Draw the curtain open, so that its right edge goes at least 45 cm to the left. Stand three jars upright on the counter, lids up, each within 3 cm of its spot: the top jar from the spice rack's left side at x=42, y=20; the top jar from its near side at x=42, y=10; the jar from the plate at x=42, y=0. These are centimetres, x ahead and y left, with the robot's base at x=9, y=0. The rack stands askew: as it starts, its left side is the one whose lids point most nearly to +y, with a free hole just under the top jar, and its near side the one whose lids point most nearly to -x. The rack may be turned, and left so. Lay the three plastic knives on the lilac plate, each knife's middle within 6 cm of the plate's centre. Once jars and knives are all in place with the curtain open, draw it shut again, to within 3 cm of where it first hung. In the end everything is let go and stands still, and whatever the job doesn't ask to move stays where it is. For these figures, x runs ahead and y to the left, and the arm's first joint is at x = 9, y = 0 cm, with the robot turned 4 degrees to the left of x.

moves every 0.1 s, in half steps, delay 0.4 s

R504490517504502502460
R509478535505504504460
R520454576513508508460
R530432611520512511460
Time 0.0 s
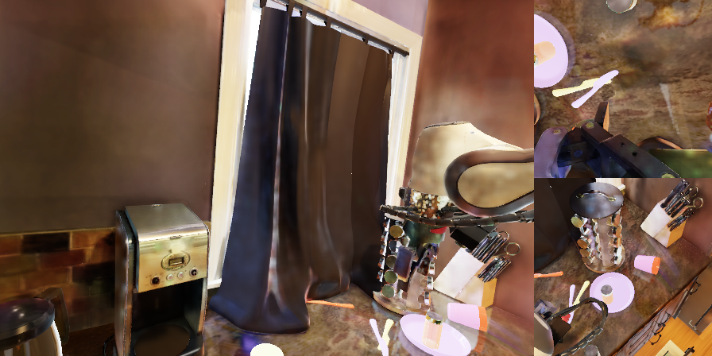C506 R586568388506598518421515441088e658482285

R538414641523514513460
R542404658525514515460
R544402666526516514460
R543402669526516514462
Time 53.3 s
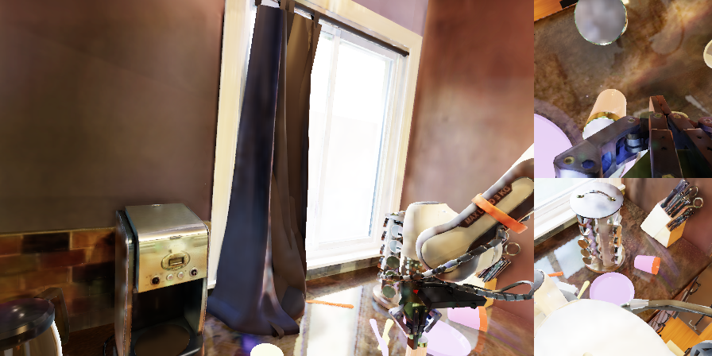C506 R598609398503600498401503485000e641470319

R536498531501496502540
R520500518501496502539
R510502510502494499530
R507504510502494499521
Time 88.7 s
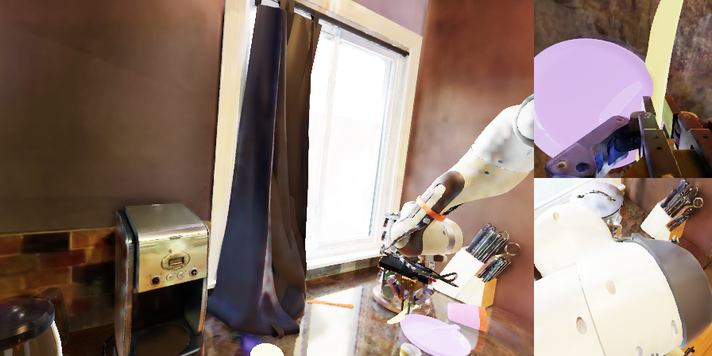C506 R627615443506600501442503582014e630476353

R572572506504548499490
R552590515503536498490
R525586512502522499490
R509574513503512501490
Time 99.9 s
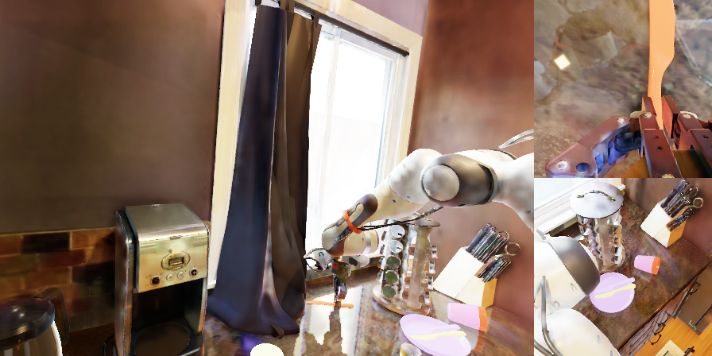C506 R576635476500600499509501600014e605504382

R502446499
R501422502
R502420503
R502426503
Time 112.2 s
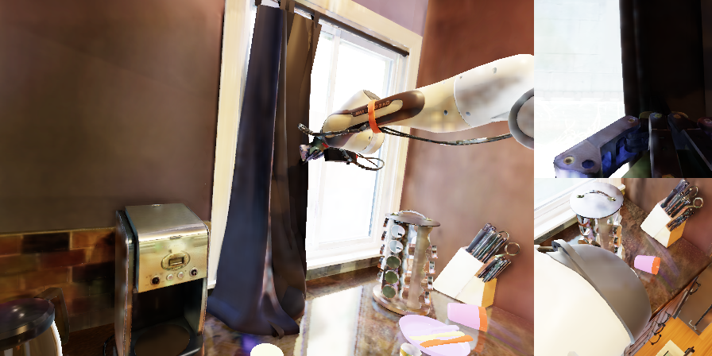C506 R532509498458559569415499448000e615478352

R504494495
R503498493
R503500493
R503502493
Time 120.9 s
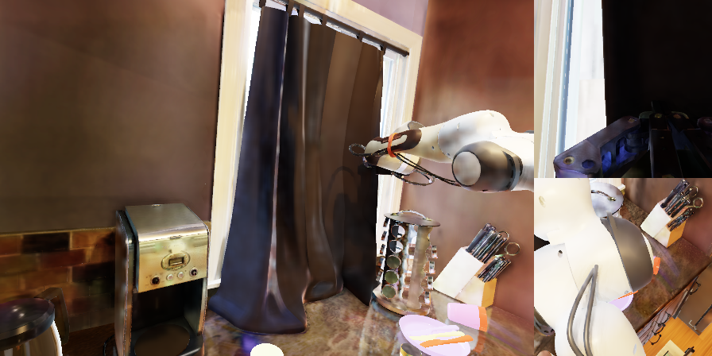C506 R619510552493545589400501492000e624496382

R471498522509502503500
R471498522509502503500
R471498522509502503500
R471498522509502503500
R482498527509504503500
R494498533511506505500
R504498538512508504500
R511498544512508504500
R514498546512510504500
R516498545512510504500
R513498544511510502500
R509498542511510502500
R509498516511506502500
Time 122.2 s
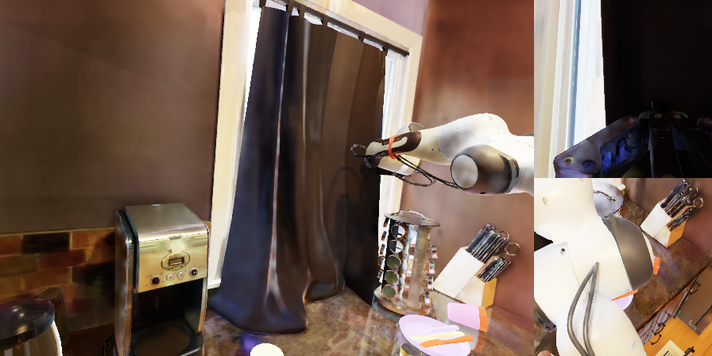C506 R624510554496544590400501495000e625498384

R506498491510504500500
R506492445506500501500
R511486403498498501500
R511476357489494502540
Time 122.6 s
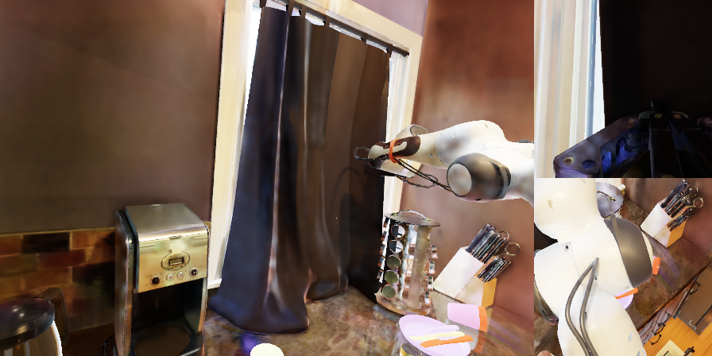C506 R629510558499542591400501499000e626500386

R507468323484490501540
R497474330484488501540
R490488347484490501540
R486510388486492500540
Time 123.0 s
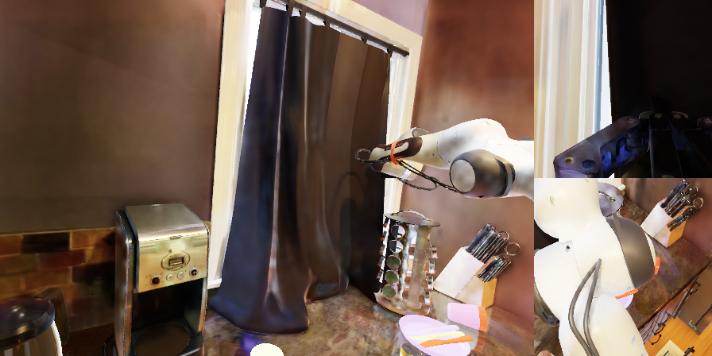C506 R632508553500540592400501500004e627495381

R489522423489494498540
R492526450491496497540
R493522466493498497540
R495516472495498496532
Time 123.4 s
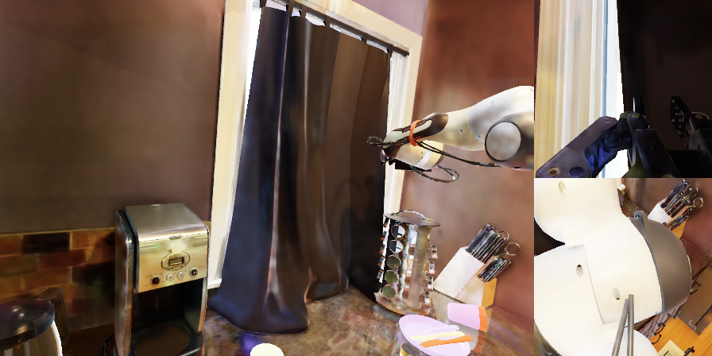C506 R633501536496544590400499496039e630483367

R495510475498498497523
R497504478498500497514
R499500484499500498505
R502498492
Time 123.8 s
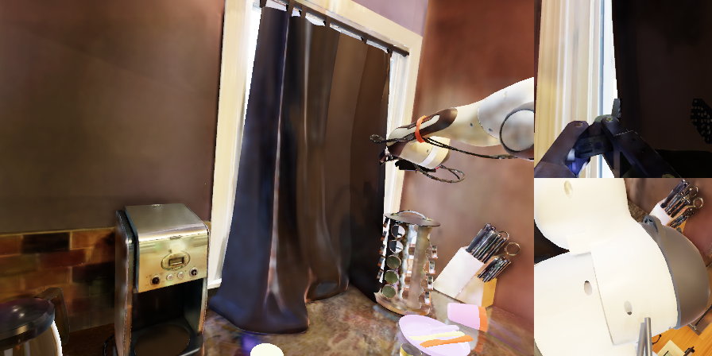C506 R632504532495546589400499495074e631480362

R503500498
R505502504
R503502505
R502500506
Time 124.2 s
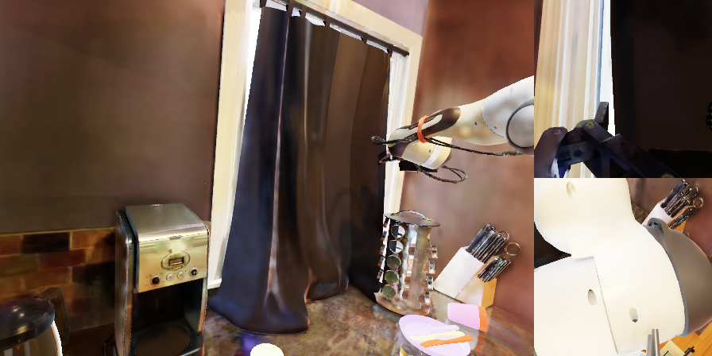C506 R631504529494547588400501493088e631479360

R500498507
R500498507
R500498507
R500498507
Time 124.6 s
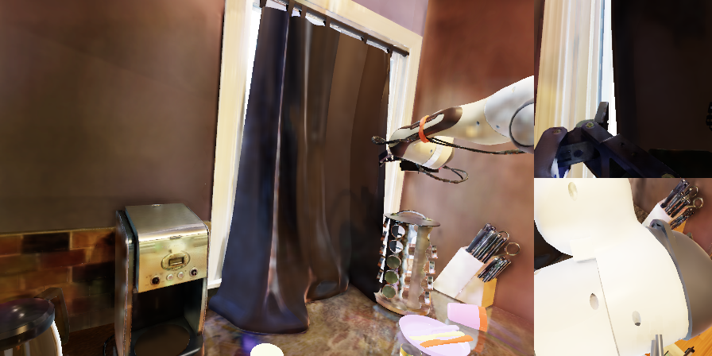C506 R632505528495548588400500494088e632478359

R500498507
R500498507
R500498507
R500498507
R500498507
R501498504
hold
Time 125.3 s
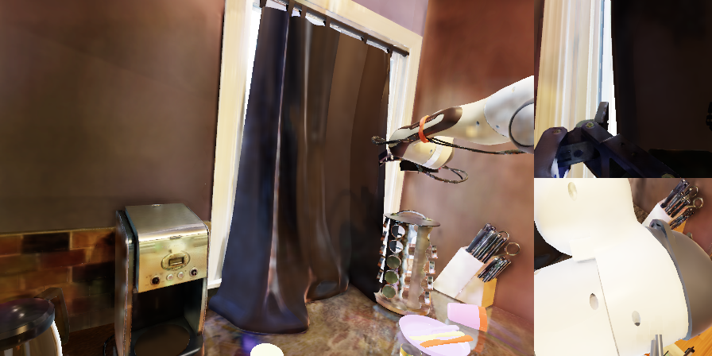C506 R632504529495547588400500494088e632478359

hold
hold
hold
hold
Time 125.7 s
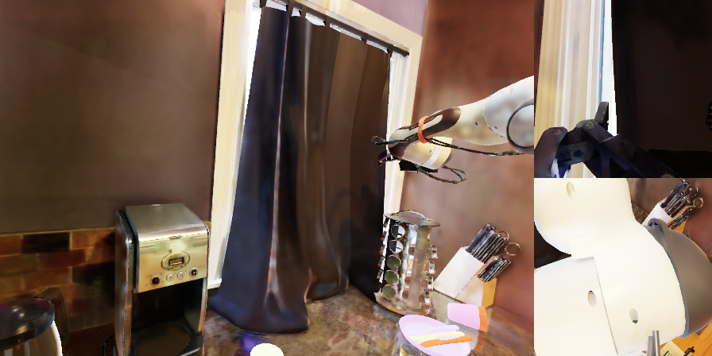C506 R632504529495547588400500494088e631479360

done
